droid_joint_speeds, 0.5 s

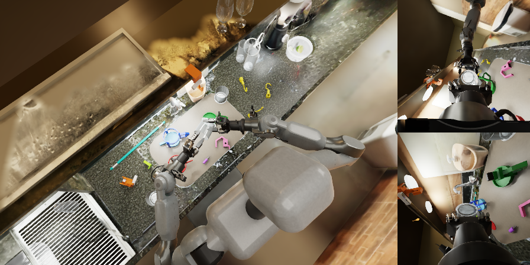R joints 75 -32 -129 135 158 -12 17, 395 -120 195, 67 70 -27, -34 -3 -94, 75. L joints 60 -56 -9 -121 27 -30 34, 366 -66 204, 25 -97 -5, -33 -4 -94, 78. Camera 132 133 1272, 23 -18 -96, -62 -79 0

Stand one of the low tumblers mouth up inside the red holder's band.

[0.00, 0.00, 0.00, 0.00, 0.00, 0.00, 0.00, 0.55, 0.00, 0.00, 0.00, 0.00, 0.00, 0.00, 0.00, 0.59]
